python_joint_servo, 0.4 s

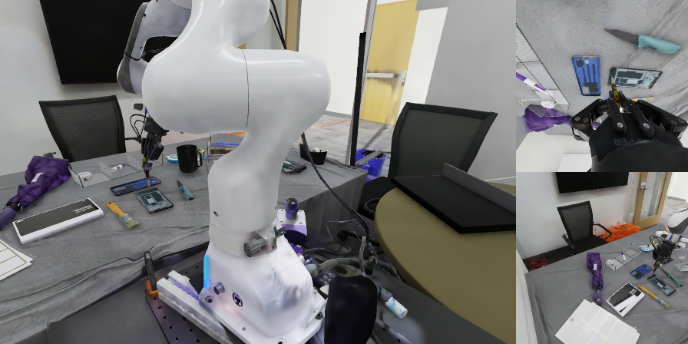R joints -26 31 19 -114 17 138 -117, 589 -15 100, -2 37 -93, -100 -5 1, 18. Camera -315 224 433, 72 -58 -38, -63 -78 0
arm.servo_j([-0.458, 0.536, 0.332, -1.990, 0.301, 2.400, -2.038])
arm.gripper.move(0.018)

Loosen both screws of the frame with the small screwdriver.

arm.servo_j([-0.457, 0.587, 0.342, -1.897, 0.200, 2.287, -2.150])
arm.gripper.move(0.000)
